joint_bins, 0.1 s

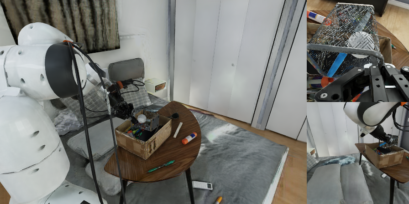R joints 15 -4 24 -121 -39 86 -52, 417 121 163, 5 -77 -63, -98 -15 11, 5. Camera -52 -343 590, 72 53 -45, 57 -82 -5

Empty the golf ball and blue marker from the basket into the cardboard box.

131 136 130 132 123 120 133 1
